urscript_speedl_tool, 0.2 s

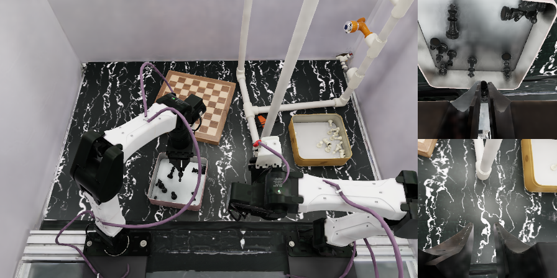R 150 764 343, 9 50 86, 99 -16 -1, 24. L -91 860 406, 1 100 -4, 100 -1 -9, 7. Camera 969, -1 86 51, 100 1 0

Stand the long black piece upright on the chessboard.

speedl(in_tool([-0.012, -0.085, -0.010, 0.20, 0.40, -0.56]), a=5) # right
rq_move(189) # right
speedl(in_tool([0.020, -0.016, -0.017, -0.01, 0.02, 0.02]), a=5) # left
rq_move(255) # left
